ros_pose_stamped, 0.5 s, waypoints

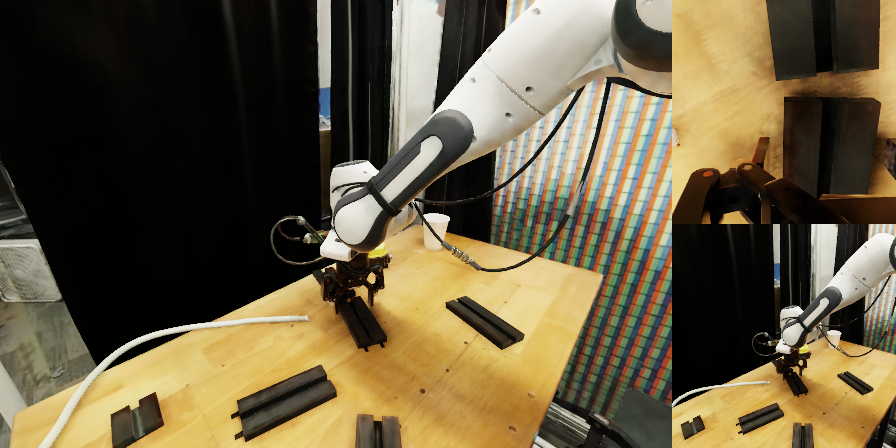R 641 86 10, 0 0 -100, -31 -95 0, 80. Camera 180 429 440, 78 -51 -35, -56 -83 -4
pose: {position: {x: 0.6408, y: 0.0861, z: 0.0101}, orientation: {x: 0.988, y: -0.157, z: -0.001, w: 0.000}}
gripper: {position: 0.0799}

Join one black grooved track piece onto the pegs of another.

pose: {position: {x: 0.6402, y: 0.0865, z: 0.0100}, orientation: {x: 0.988, y: -0.157, z: -0.001, w: -0.001}}
gripper: {position: 0.0236}
